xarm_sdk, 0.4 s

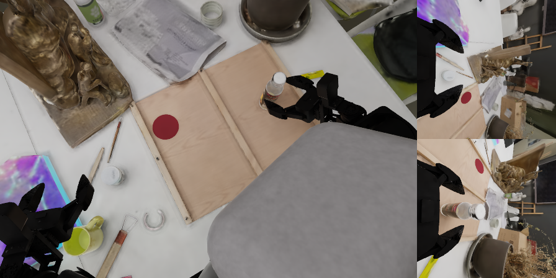R 393 -284 118, 82 30 -50, 34 -94 0, 92. L 378 336 251, 79 -22 -58, -26 -97 2, 92. Camera 155 62 898, 23 -11 -97, -45 -89 0
right.set_servo_cartesian([393.3, -283.7, 118.3, -179.7, -60.3, 19.5])
right.set_gripper_position(850)
left.set_servo_cartesian([378.0, 336.3, 250.5, 177.9, -54.8, -13.2])
left.set_gripper_position(850)

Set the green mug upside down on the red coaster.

right.set_servo_cartesian([385.7, -287.5, 145.1, -179.9, -60.2, 19.7])
right.set_gripper_position(847)
